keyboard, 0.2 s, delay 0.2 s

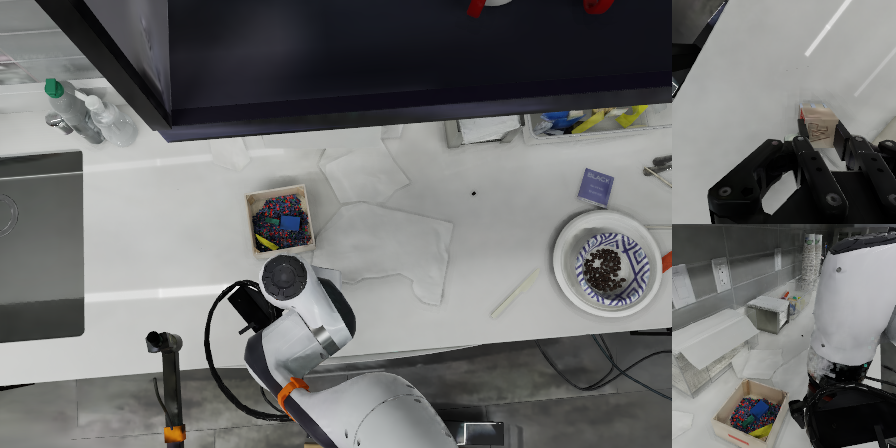R -78 1245 81, 0 100 0, -65 0 76, 29. Camera 1296, 0 98 18, 100 0 0

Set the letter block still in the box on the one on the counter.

> f1 x29
